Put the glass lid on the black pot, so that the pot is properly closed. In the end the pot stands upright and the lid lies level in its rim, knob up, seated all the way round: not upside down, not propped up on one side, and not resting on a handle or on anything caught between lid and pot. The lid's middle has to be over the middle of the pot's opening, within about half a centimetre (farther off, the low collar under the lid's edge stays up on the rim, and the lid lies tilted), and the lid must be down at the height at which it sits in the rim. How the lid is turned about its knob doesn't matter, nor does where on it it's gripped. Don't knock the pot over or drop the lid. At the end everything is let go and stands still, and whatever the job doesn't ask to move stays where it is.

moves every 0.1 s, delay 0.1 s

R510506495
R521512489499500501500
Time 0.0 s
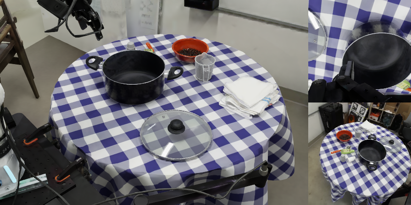C539 R450642515517597517435498576084e366547415

R539522481497500502500
R555530475497500503500
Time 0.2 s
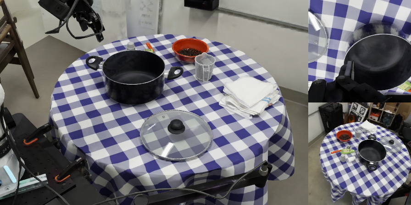C539 R452644513516597516435498576084e367546415

R566536471496499504500
R571539471495499504500
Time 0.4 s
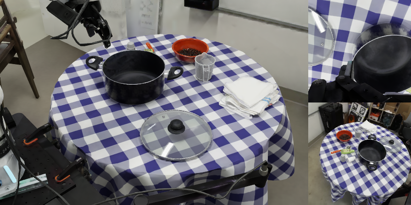C539 R459648508515598515436498577084e370545418

R574539472495499504500
R576538474494499503500
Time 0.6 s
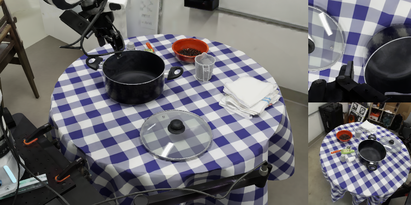C539 R468654503512598514436497577084e377544422

R576540475494498503500
R576541475494498503500
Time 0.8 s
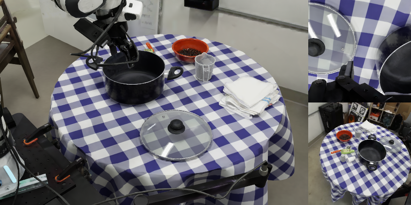C539 R477659498510599511436497577084e384543427

R575545475494498504500
R574547475494498504500
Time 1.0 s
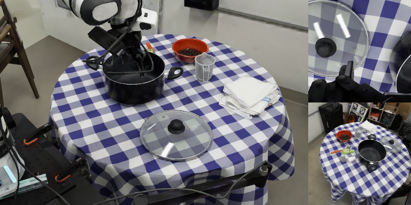C539 R486665493508599509436498577084e393543432

R572552477495498504500
R569556479495499504500
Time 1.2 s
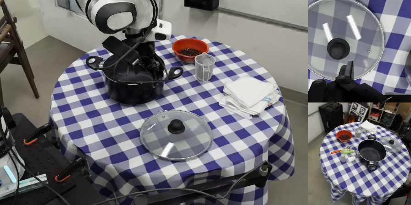C539 R495672488505600506436499577084e402545437

R562557484496499503500
R556557487497499503500
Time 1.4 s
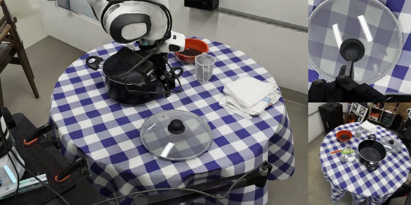C539 R504679483503600503436500577084e412548442

R545549493498499503500
R537540496
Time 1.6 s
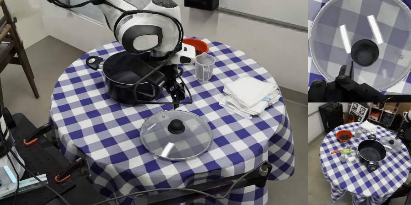C539 R510688480501600500435500576084e420552446

R527524500
R520511503
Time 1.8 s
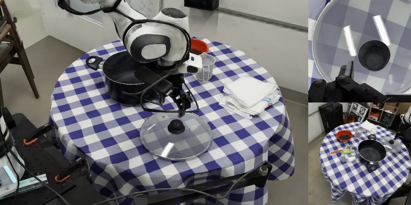C539 R514694479499600499435500576084e426556449

R514502505
R511497505
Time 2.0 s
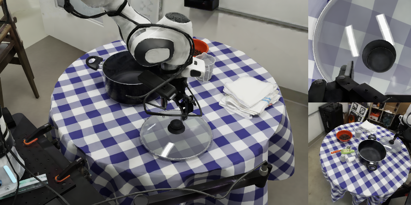C539 R515697479499600498435501576084e428558450

R509497504
R507498504
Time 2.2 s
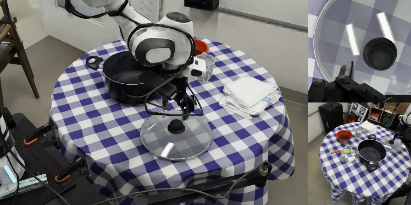C539 R516696479499600499435501576084e429558450

R506499502
R504500501
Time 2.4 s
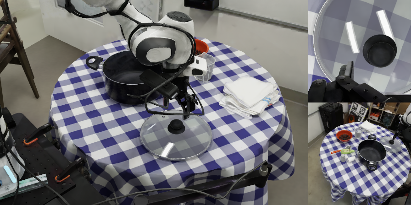C539 R517696480500600500435500576084e429558450

R503501500
hold
